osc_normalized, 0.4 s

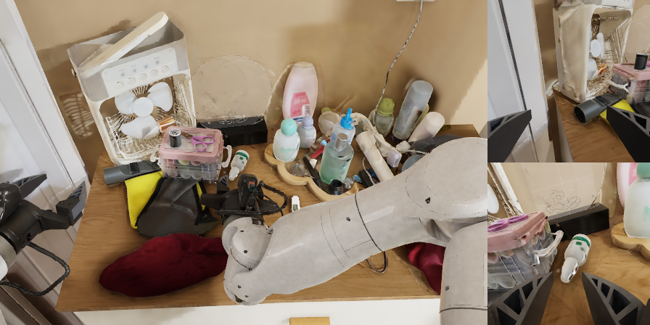R 512 -9 28, 93 10 -34, 1 -97 -24, 31. L 461 313 100, 93 -24 -28, -25 -97 -1, 90. Camera 31 -14 661, 65 -2 -76, -2 -100 1

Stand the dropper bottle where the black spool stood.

[0.136, 0.013, -0.053, 0.009, -0.007, -0.026, 0.29, 0.000, 0.000, 0.000, 0.000, 0.000, 0.000, -1.00]
